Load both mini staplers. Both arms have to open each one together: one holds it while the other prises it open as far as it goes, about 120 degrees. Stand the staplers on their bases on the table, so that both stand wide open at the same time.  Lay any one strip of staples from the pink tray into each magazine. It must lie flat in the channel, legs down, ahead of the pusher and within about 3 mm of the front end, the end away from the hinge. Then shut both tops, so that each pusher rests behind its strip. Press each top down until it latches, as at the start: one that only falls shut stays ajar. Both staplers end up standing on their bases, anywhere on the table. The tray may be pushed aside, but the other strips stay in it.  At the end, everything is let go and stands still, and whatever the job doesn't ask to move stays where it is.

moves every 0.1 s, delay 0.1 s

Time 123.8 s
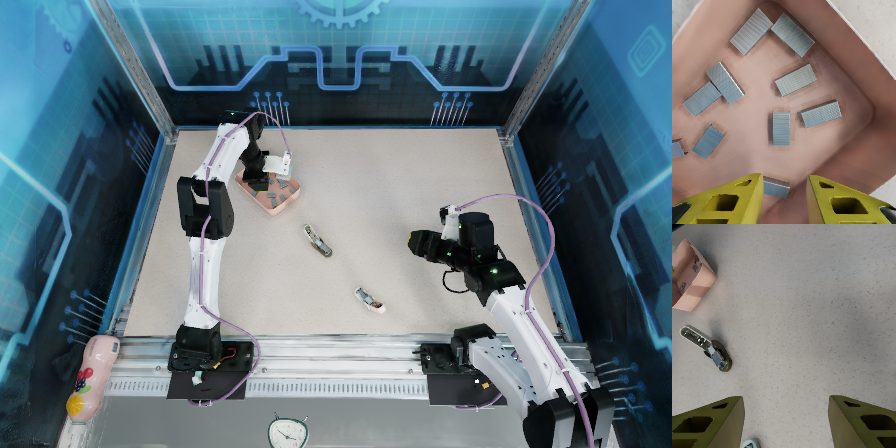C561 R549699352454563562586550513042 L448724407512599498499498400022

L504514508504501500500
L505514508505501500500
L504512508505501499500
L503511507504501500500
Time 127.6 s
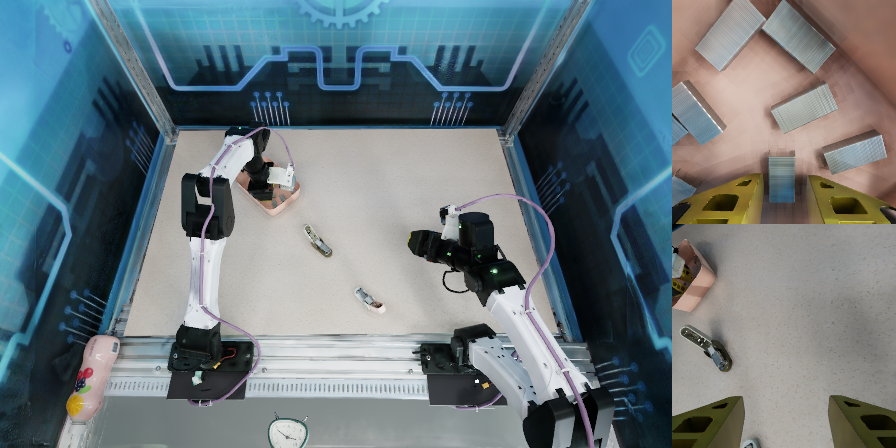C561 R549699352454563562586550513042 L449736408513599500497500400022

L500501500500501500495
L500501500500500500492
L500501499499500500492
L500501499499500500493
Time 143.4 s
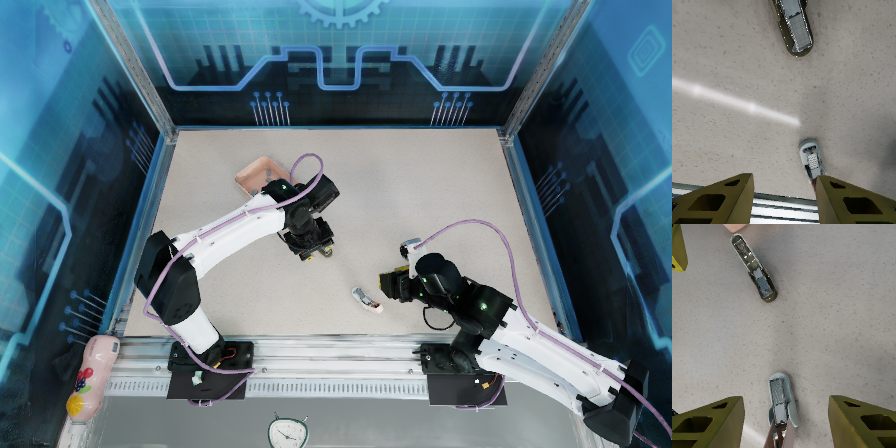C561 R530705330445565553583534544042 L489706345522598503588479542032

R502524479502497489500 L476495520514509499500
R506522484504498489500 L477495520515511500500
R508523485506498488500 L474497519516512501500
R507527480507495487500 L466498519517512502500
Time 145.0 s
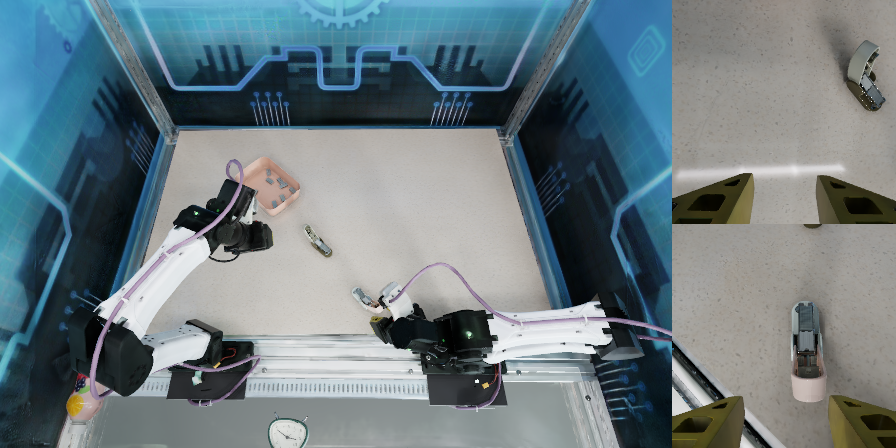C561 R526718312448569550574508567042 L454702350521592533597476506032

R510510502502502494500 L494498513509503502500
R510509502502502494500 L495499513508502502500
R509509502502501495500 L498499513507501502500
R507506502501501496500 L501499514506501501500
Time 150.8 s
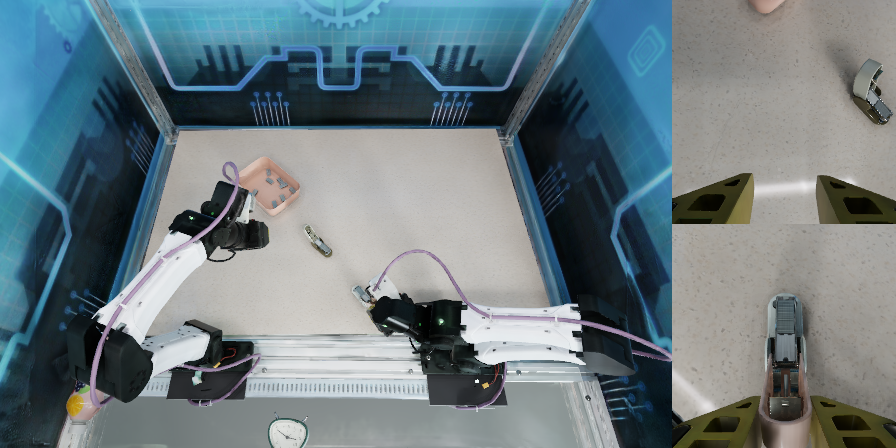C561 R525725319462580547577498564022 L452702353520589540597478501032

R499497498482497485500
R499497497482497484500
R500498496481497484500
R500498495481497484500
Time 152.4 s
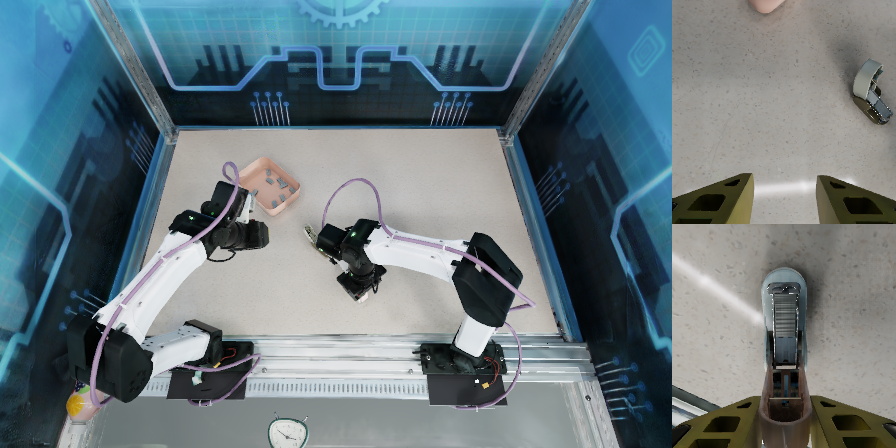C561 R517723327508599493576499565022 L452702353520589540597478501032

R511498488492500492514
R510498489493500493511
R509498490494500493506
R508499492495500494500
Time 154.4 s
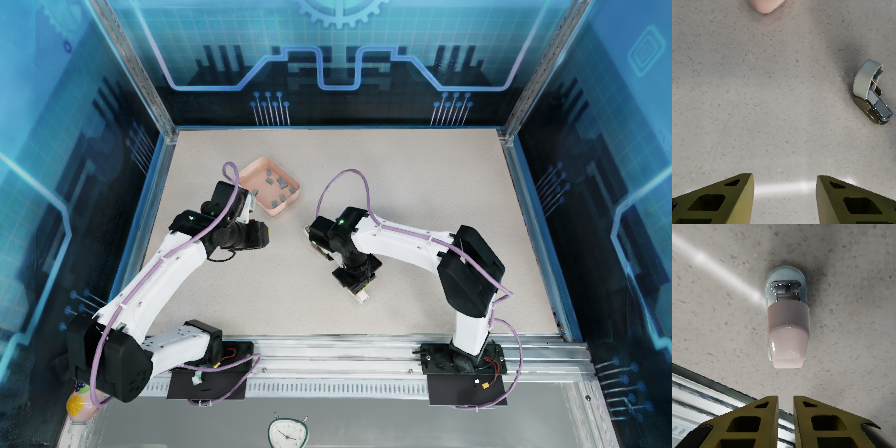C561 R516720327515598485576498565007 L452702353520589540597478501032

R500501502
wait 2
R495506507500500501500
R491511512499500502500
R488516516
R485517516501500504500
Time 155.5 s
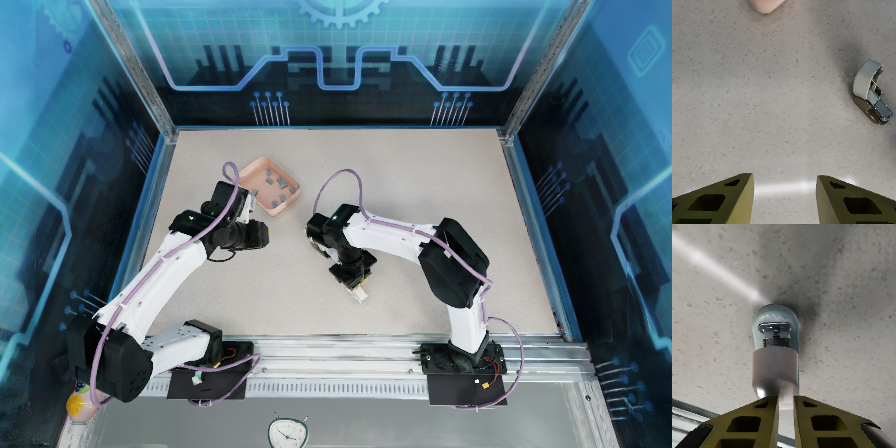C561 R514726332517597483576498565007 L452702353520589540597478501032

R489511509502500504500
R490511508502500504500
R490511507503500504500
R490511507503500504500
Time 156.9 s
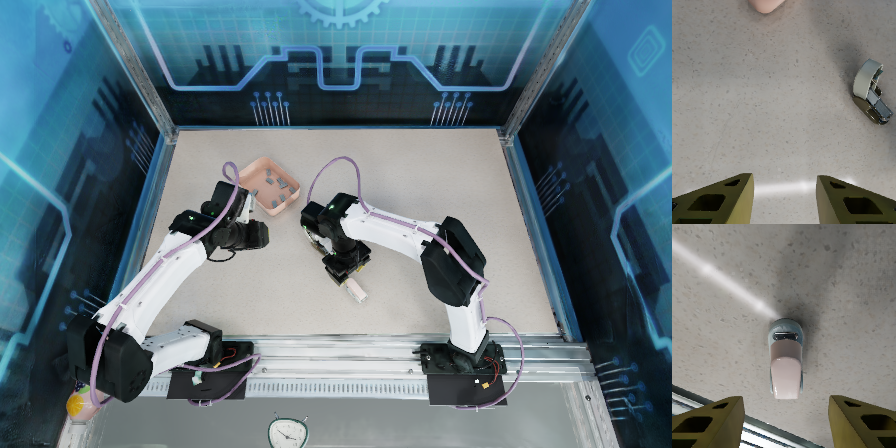C561 R510720335513598485576500566042 L452702353520589540597478501032

R505487495
R505487496
R504488496
R502489498
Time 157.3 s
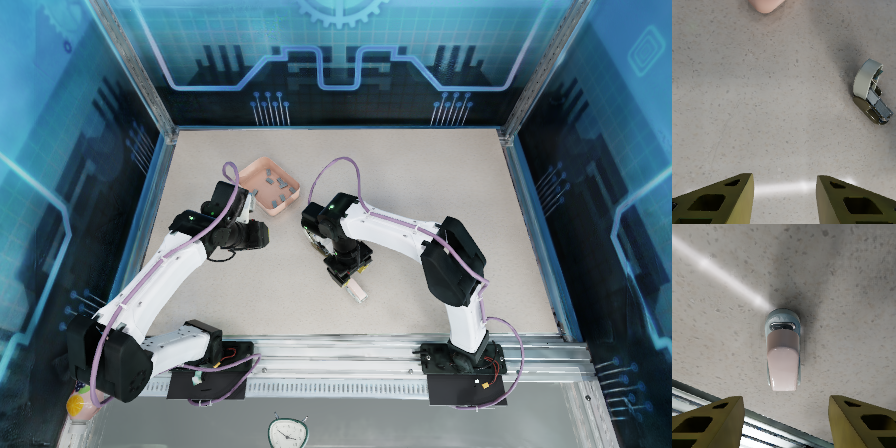C561 R511719334515598484576499566042 L452702353520589540597478501032

R500491499
R499495500
hold
hold
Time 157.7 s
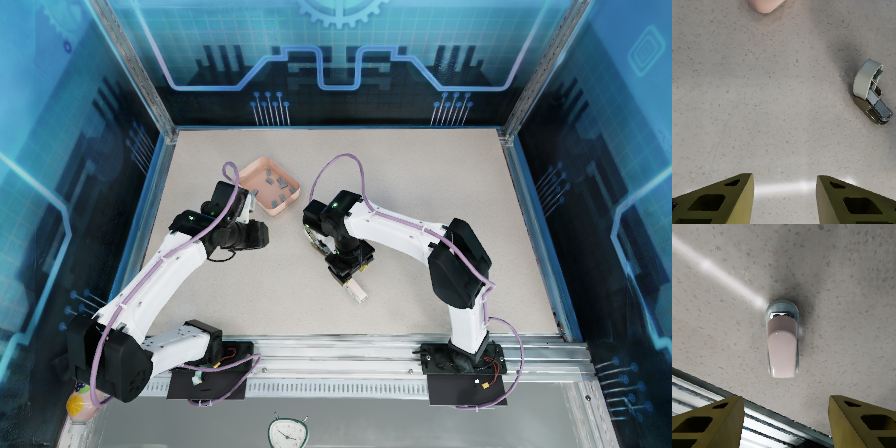C561 R511716334513598485576500566042 L452702353520589540597478501032

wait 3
R506498505501503502500 L503499502498498499510
R512495511503504504500 L506499505495497498510
R523490517506507507500 L511498509491494496506
R531488522509509510500 L515498510487491494500
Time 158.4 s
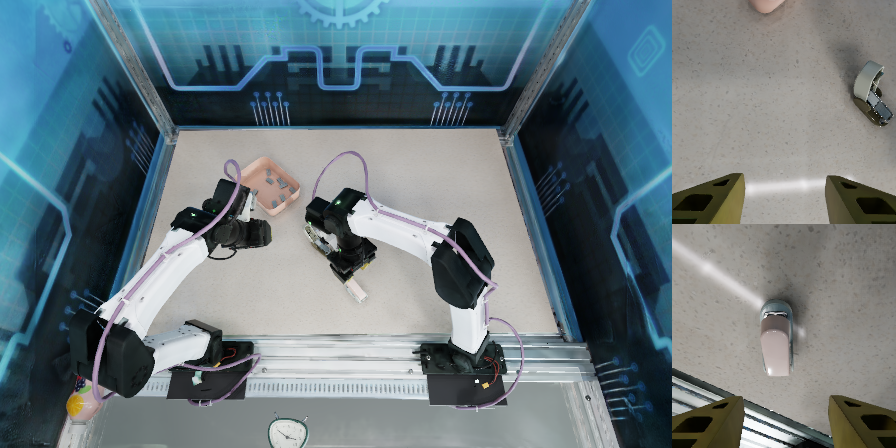C561 R513714336511598486577500563042 L452702355520590538597478502041

R525492519509507509500 L513499506488492494500
R524494520511507510500 L514501505486491493500
R525497521512507510500 L515502504484490493500
R526499520512507509500 L515502505484490494500
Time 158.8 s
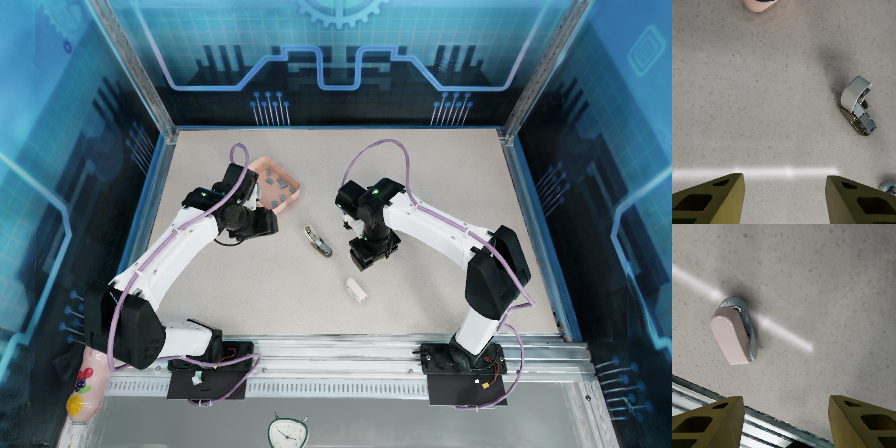C561 R524709340501600493584503555042 L456702359521593530596474511042

R529496523514509510500 L516505505483489494500
R530496523516509510500 L516506503482487494500
R526499520515507508500 L515506502483488495500
R528498519517508507500 L515508502482488495500
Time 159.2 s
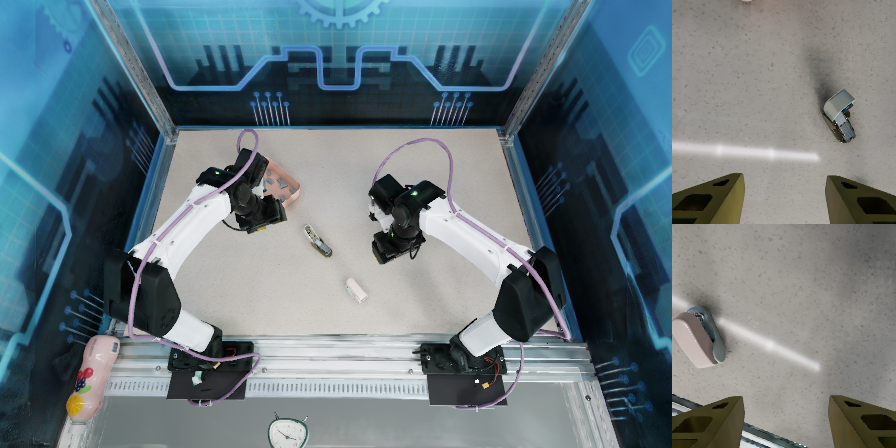C561 R535706344492600503589505545042 L461703364524595519593472524042

R530499520519508507500 L517509502480487495500
R527501518517508505500 L514509500482489496500
R530499518519509505500 L515512500481487496500
R531500519521509504500 L515513499479486497500
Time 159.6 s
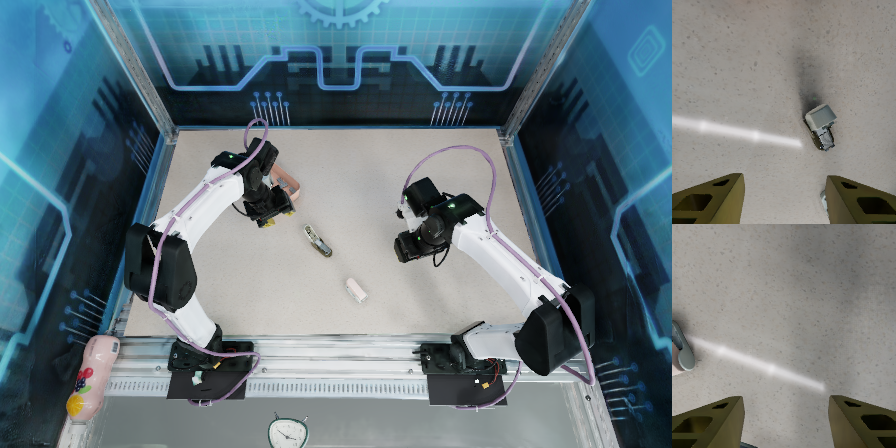C561 R547705346487598517593506536042 L466705369526596509589472537042

R525502516517507503500 L513510499482488497500
R528500517519509502500 L514514499480487498500
R527501518520509502500 L514514496479487498500
R525503515518508501500 L513513497481488498500
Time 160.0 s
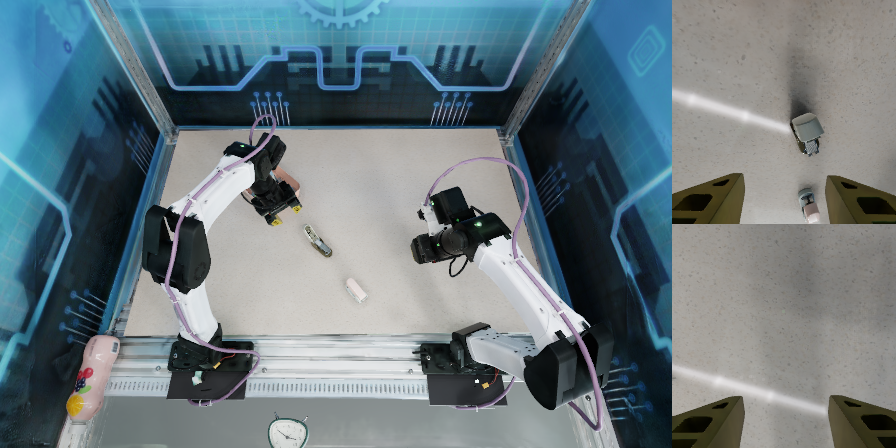C561 R556704346487594532596505527042 L470709373529596499583476550042

R524500515518508500500 L512515495480488499500
R519499517517506500500 L511515492479488500500
R519501516516506499500 L511514494480488500500
R513500516513504499500 L508512490483491500500
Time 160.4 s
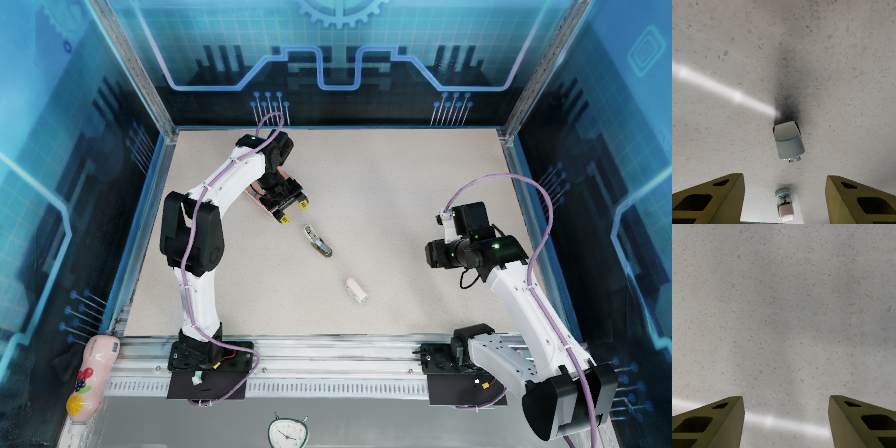C561 R564705346489589544598503518042 L474713376531595490577481561042

R508499516512502499500 L506510488484492500500
R506499516510502499500 L505508488485493501500
R506500515510502499500 L506508490485493501500
R506499514509502499500 L505510489485493501500
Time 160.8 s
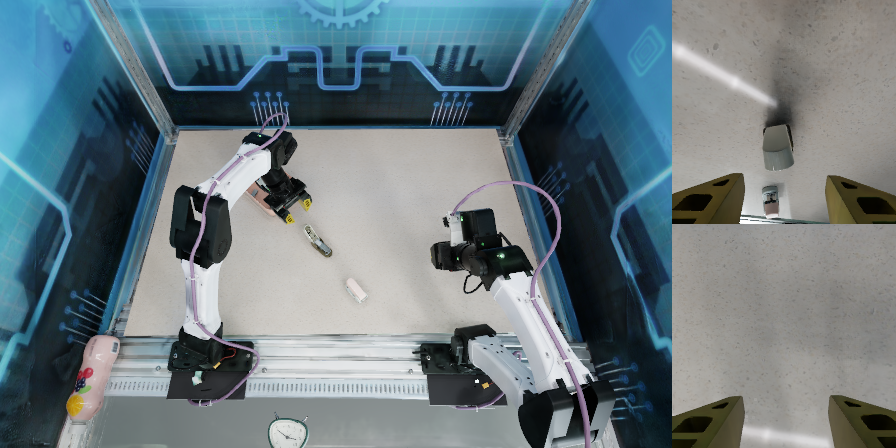C561 R567706346491587549599502515042 L476716377532593484573486567042

R506499514509502499500 L504510487486494501500
R504499515508502499500 L504509487486494501500
R503499515507501499500 L504509488486494501500
R502499515507501499500 L503507488487495501500
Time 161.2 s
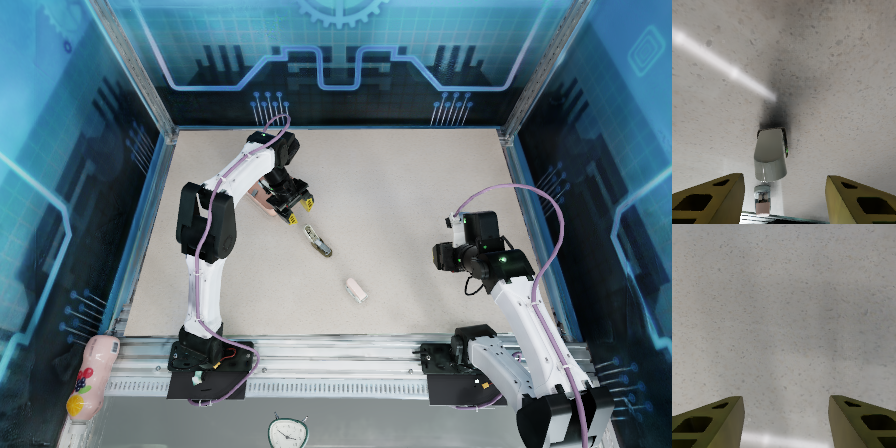C561 R568706346491586551599502514042 L477718378533592481570489570042

R502499514507501499500 L501506486489496502500
R502499514507501499500 L500504485490497502500
R501498513506501499500 L500503486491497502500
R501496512506500500500 L500503486491497502500
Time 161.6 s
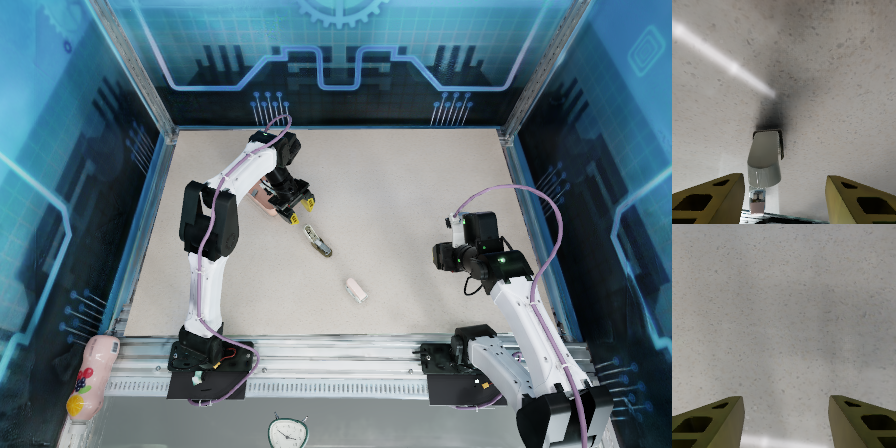C561 R569706347492585552599501513042 L478719378534592479569491572042

R500496510505500500500 L500503486491498501500
R500498506 L499503488492498501500
R499499503 L499502491494499501500
L500501495497499501500
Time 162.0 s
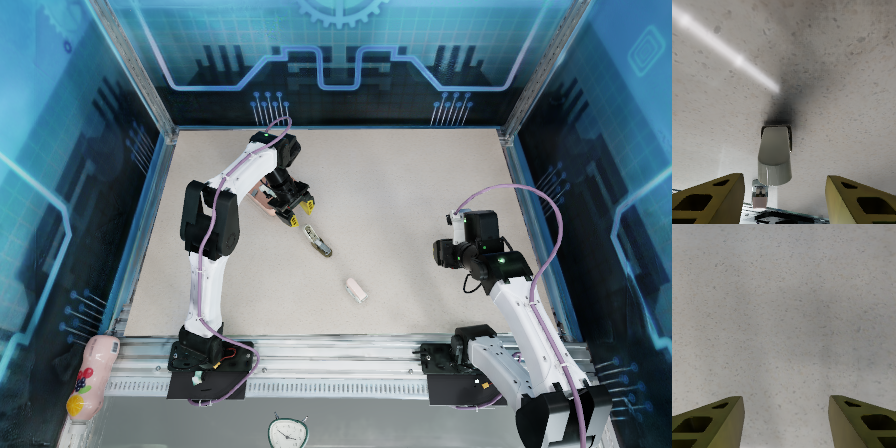C561 R569705349493582556599500513042 L478719376533591474567496574042

L500500497
L500499500
hold
hold
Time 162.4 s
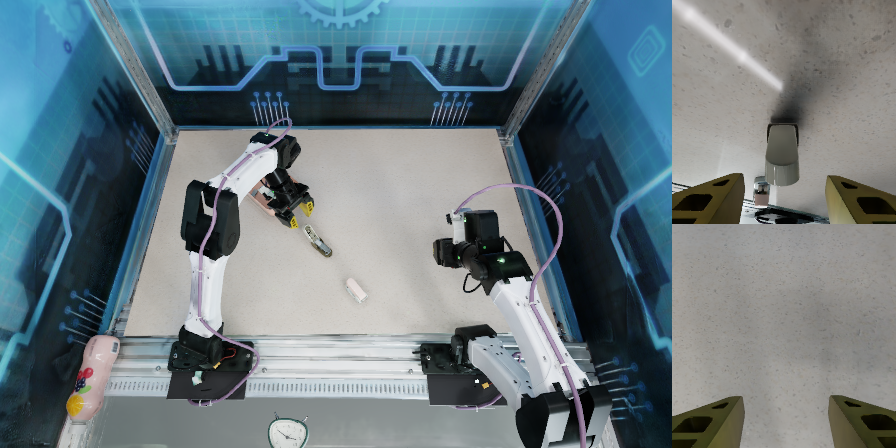C561 R569705350493582557599500513042 L477720375533590473567498575042

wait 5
L503505497500501500500
L505509494500501501500
L507512492
L508514492500501502500
L507510497
L506509501503501500500
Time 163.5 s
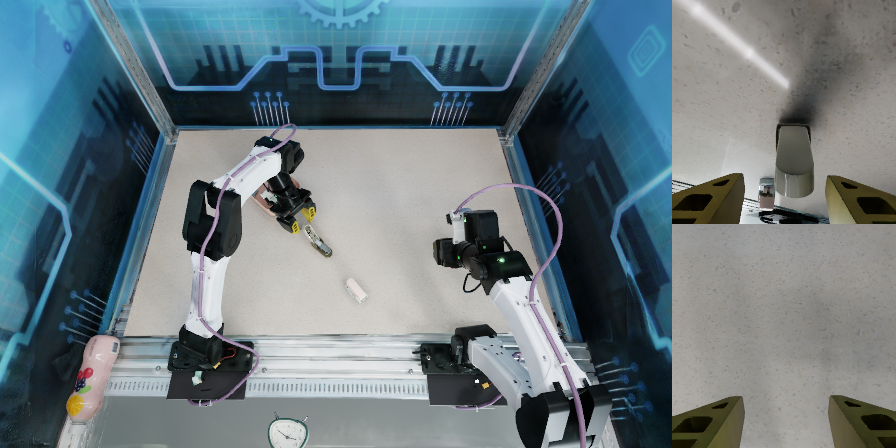C561 R569705350493582557599500513042 L479722372531590469567502574042

L504511501503500500500
L504512501503500500500
L505513500503501500500
L505511501504501500500
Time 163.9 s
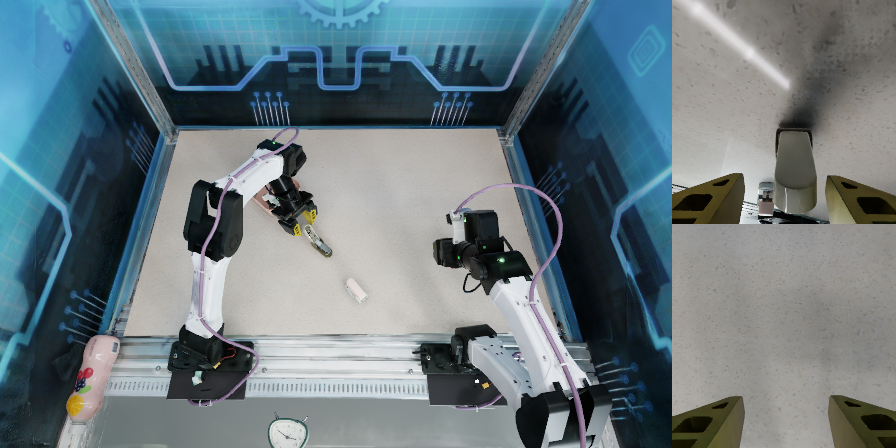C561 R569705350493582557599500513042 L479724371531590469567502574042

L504508502504501500500
L503506503503500500500
L503504504504500500500
L502504503503500500500
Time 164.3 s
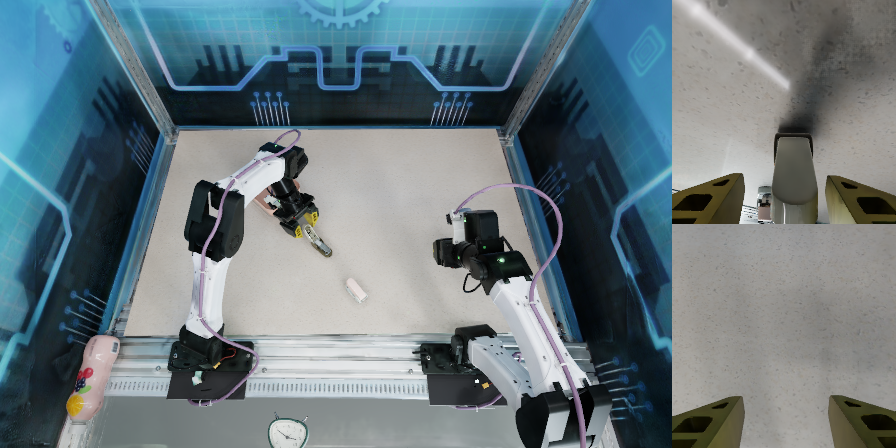C561 R569705350493582557599500513042 L480725370531590469567502574042

L502504503503501500500
L502503502
L501501502
hold
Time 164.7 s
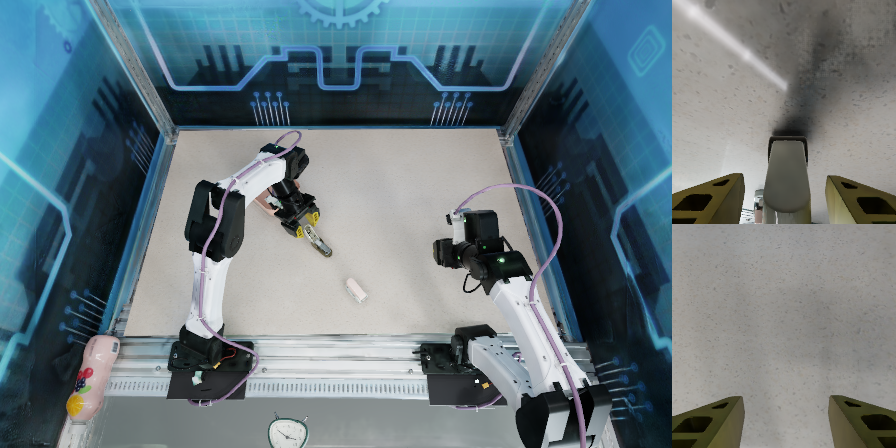C561 R569705349493582556599500513042 L481726371532590470567501574042

hold
hold
hold
L499499500501500500495
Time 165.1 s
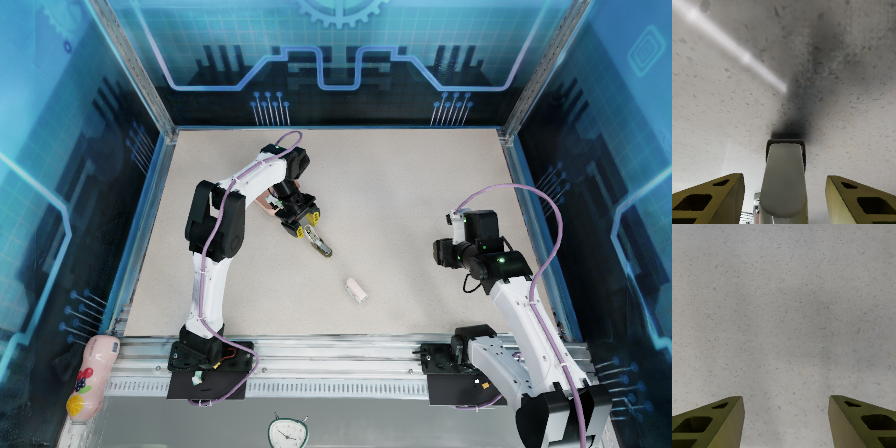C561 R569705349493582556599500513042 L481727371531591471568500574042

L499499500500500500495
L499499500500500500494
L500497501501500499494
L500497501501500499494
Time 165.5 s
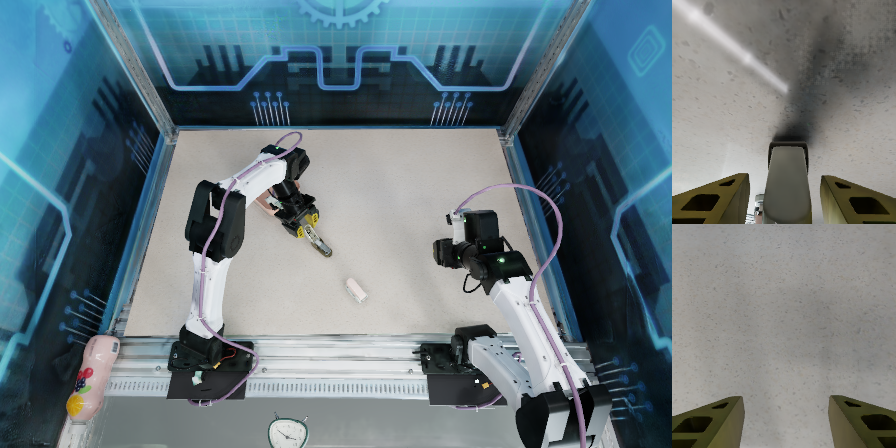C561 R569705349493582556599500513042 L481727371531591471568501574035

L500497501501500499494
L500497501501500499494
L500497501501500499494
L500497501501500499494
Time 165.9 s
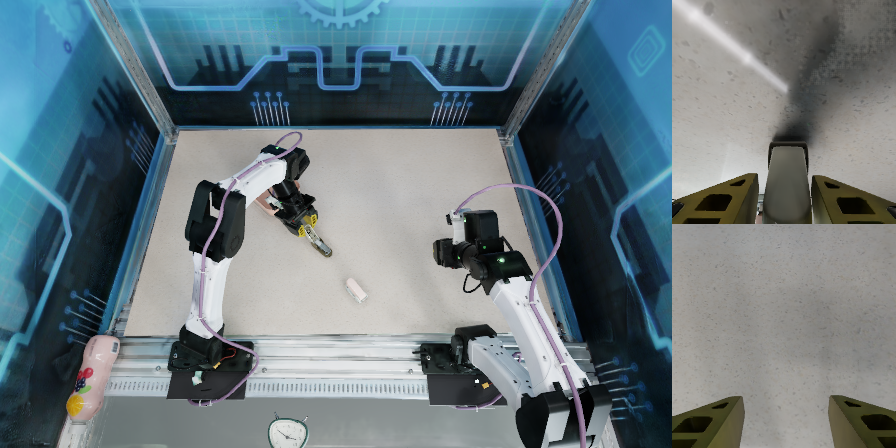C561 R569705349493582556599500513042 L481727371531591471568501574026

L500498500500500499494
L500499500500500500494
L500500500500500500494
L500499500500500500495
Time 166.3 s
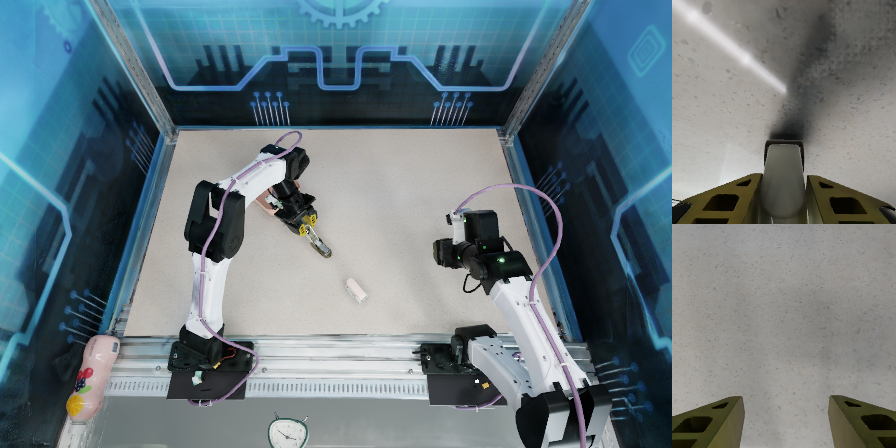C561 R569705349493582556599500513042 L481727371531591472568500574022

L500500500500500500495
L500500500500500500507
hold
hold
hold
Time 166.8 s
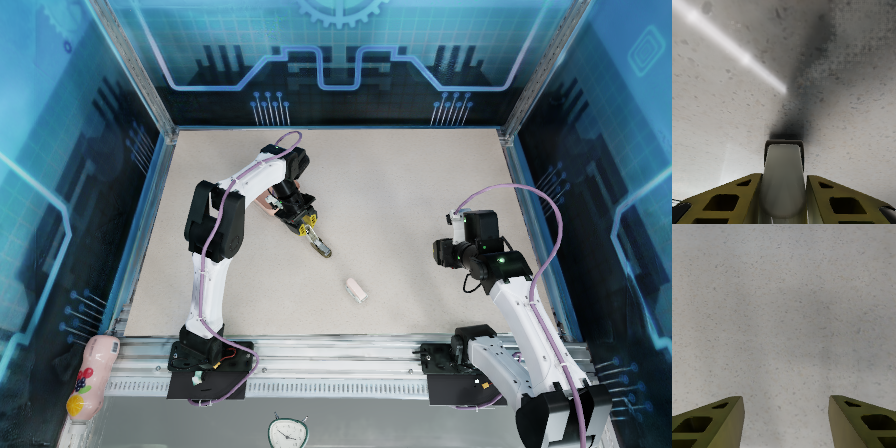C561 R569705349493582556599500513042 L481727371531591472568500574022

L501499499502500502500
L501498499504500505500
L502496498508500509500
L504495498512499513500
L505496497514499515500
L504497499515498517500
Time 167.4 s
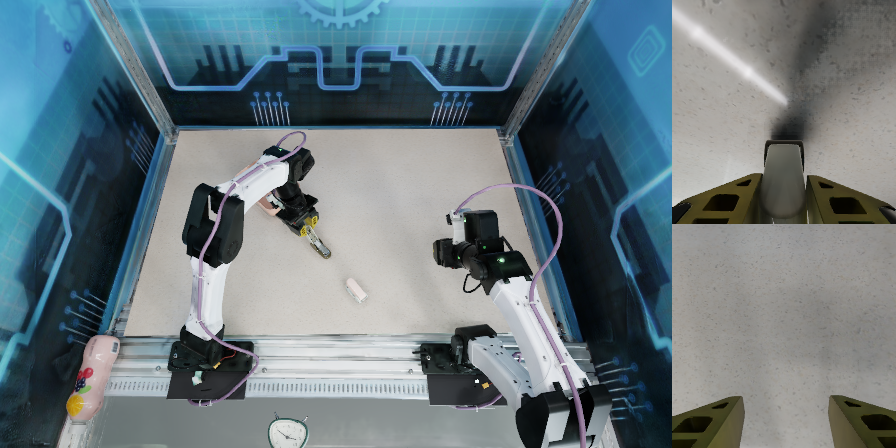C561 R569705349493582556599500513042 L482725370524594478569500572022

L502499502515497518500
L500500504516497518500
L500500503517497518500
L500499503517497518500
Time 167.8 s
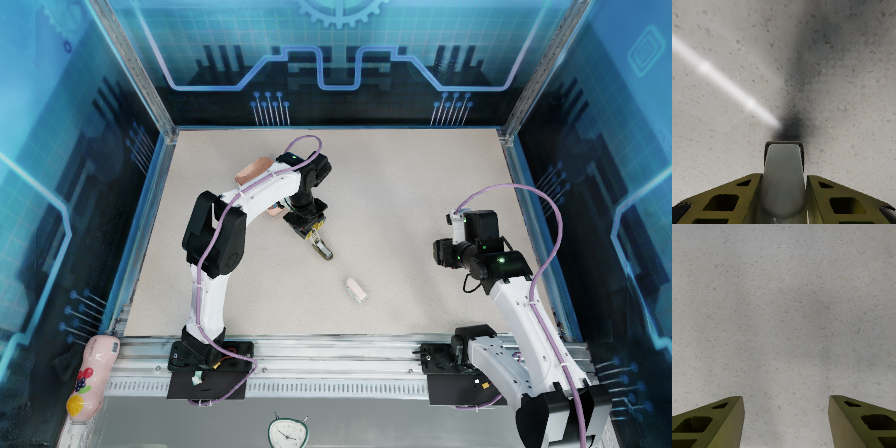C561 R569705349493582556599500513042 L484723368509599490570500572022

L500499504518496518500
L500499505518496519500
L499500505519496519500
L499499505519496519500
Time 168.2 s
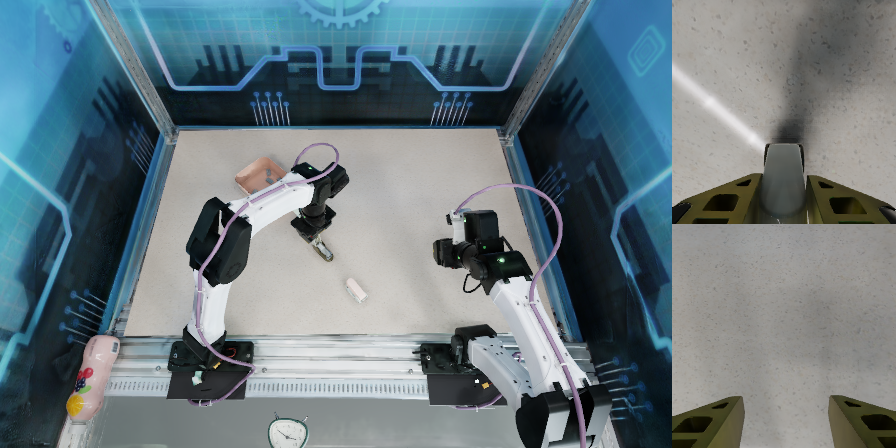C561 R569705349493582556599500513042 L486723366493600505570501571022

L499500505519496519500
L498501505519496519500
L497503504518496519500
L496505504517497519500
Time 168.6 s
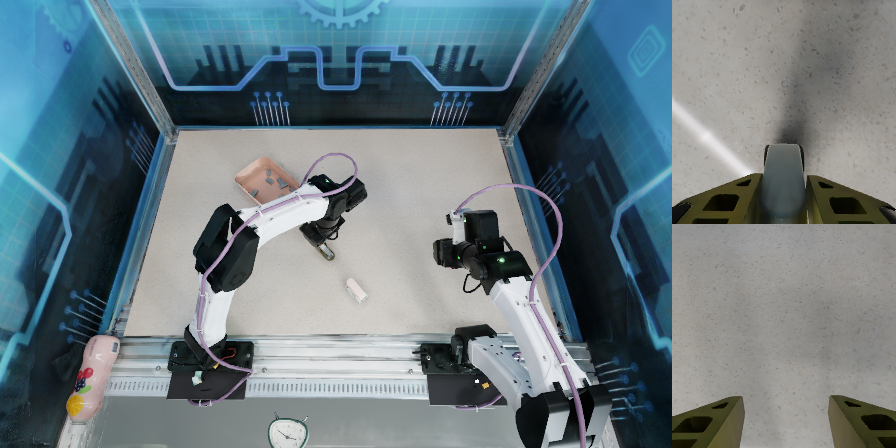C561 R569705349493582556599500513042 L488721365480596521570499572022

L494507504514497518500
L492510504510497516500
L491511504507497514500
L491509504504497511500
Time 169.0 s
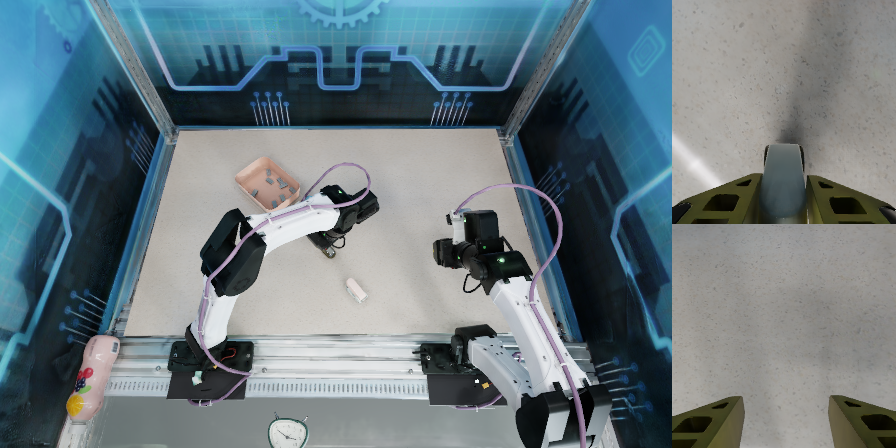C561 R569705349493582556599500513042 L489720365471590532569496573022

L491508503502498510514
L492508502501499509512
L493509501501499509507
L495507501501500507500
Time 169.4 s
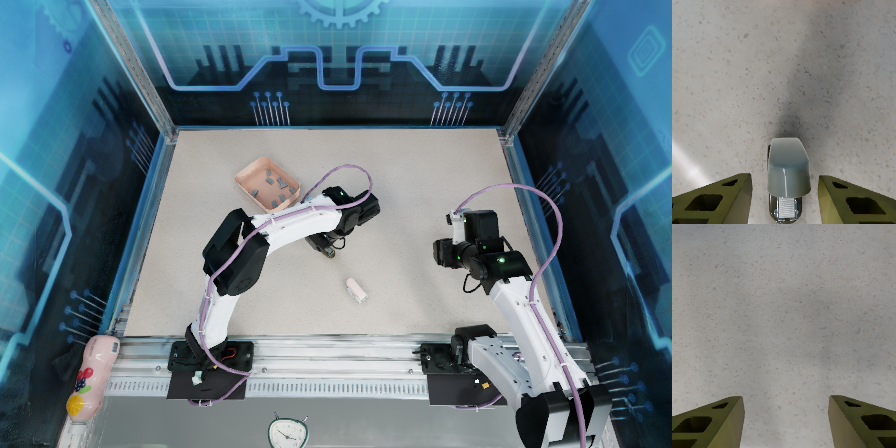C561 R569705349493582556599500513042 L488721366467588533568498574034

L498503500501500505500
hold
L505493497500500500495
L509490492499500499495
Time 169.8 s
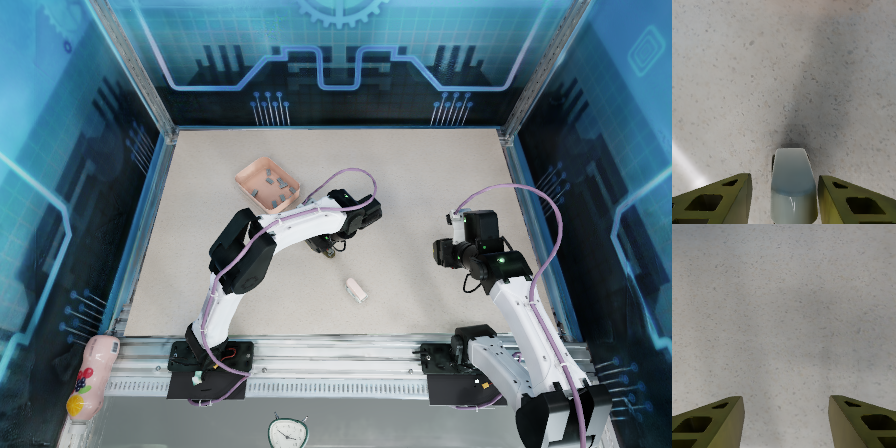C561 R569705349493582556599500513042 L487722366462586534567500574033

L510492490498500499494
L508497489498500499494
L505502489497499500494
L505504490496499500494
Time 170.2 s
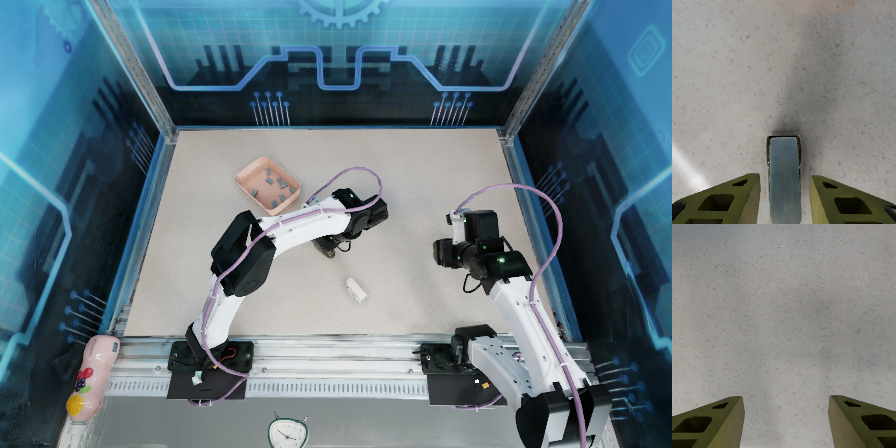C561 R569705349493582556599500513042 L490719364463586535568499573025

L504504492497499499494
L503503494497500498494
L502503495497500498494
L501503495497500498494
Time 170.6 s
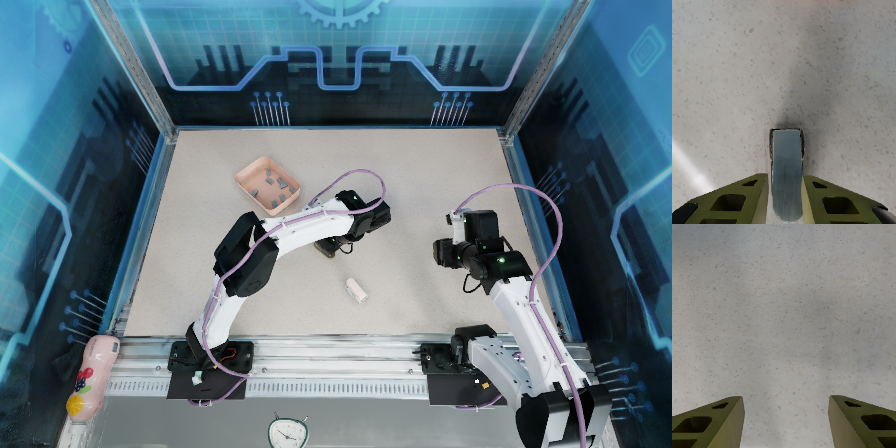C561 R569705349493582556599500513042 L491719363462586535568500574016

L501503495497500498495
L501503495497500498495
L501503495497500499500
L501502496
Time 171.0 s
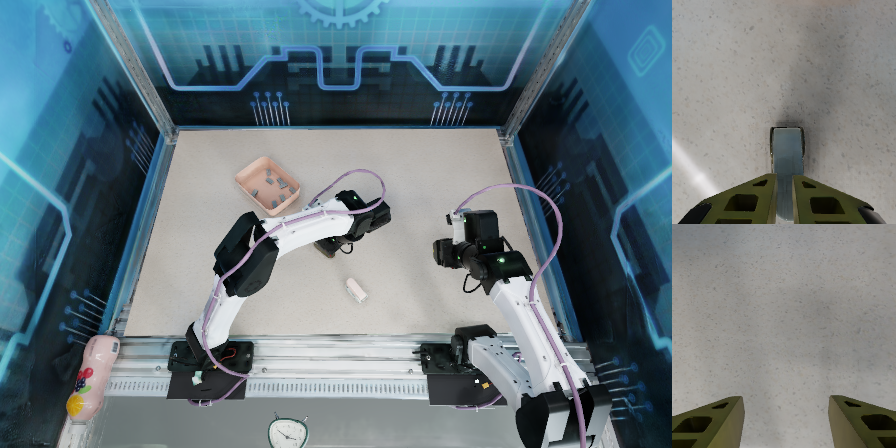C561 R569705349493582556599500513042 L491719362463586534567500574007

L500502497
L499501498
hold
hold
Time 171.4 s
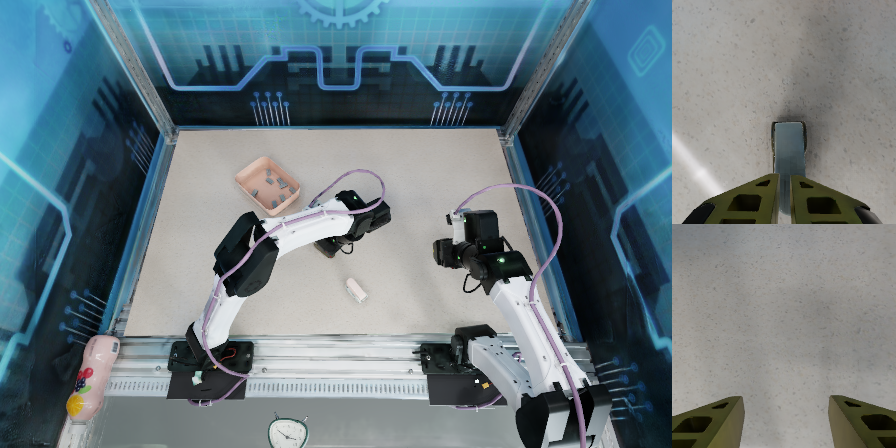C561 R569705349493582556599500513042 L491720362463587533567500574006

hold
L501507500500498500500
L503514501501497500500
L506518499501496500500
L509522497501497500500
L512523496
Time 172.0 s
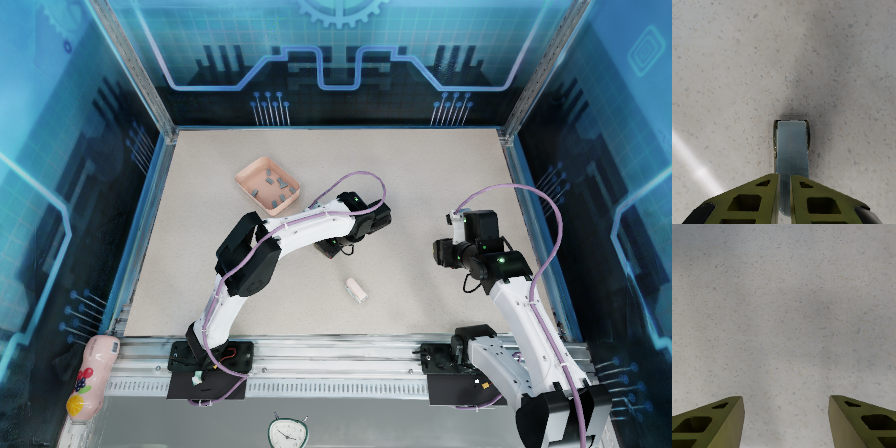C561 R569705349493582556599500513042 L492722361462587532566501575006

L513522497
L512521499502498498500
L511523500502499498500
L510523501502499498500
